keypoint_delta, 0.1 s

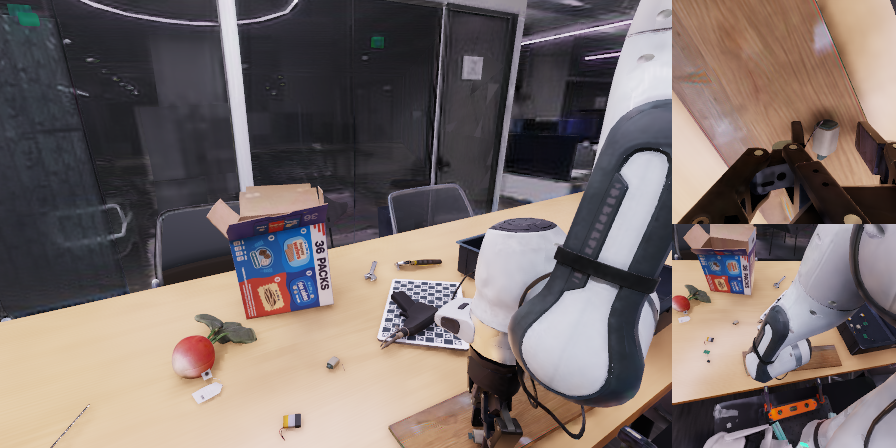R 219 477 375, 0 100 0, -7 0 -100, 45. Camera 506, -1 32 95, 100 2 0

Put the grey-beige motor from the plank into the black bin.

R499502503499499503500499494
